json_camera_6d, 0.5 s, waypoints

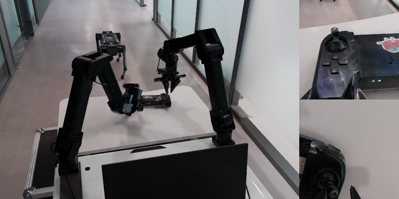R 99 -43 1418, -4 83 55, 92 -18 34, 22. L -86 20 1363, -2 -8 100, 100 0 2, 40. Camera 722, 0 -87 -49
{"right": {"position": [0.099, -0.043, 1.418], "rotation": [-0.382, -0.526, 0.760, 0.923, -0.178, 0.341], "gripper": 0.022}, "left": {"position": [-0.086, 0.020, 1.363], "rotation": [0.006, -0.996, -0.084, 1.000, 0.004, 0.022], "gripper": 0.040}}

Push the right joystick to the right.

{"right": {"position": [0.099, -0.044, 1.419], "rotation": [-0.381, -0.533, 0.756, 0.924, -0.189, 0.333], "gripper": 0.022}, "left": {"position": [-0.086, 0.019, 1.363], "rotation": [0.006, -0.996, -0.086, 1.000, 0.004, 0.023], "gripper": 0.028}}
